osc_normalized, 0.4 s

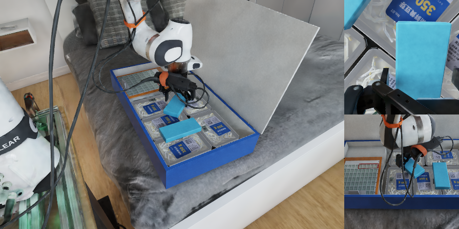R 480 252 94, -12 5 -99, -67 73 12, 88. Camera 216 -453 682, 24 72 -65, 91 -40 -11

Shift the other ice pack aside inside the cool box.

[0.000, 0.004, -0.005, 0.000, 0.000, 0.000, -1.00]
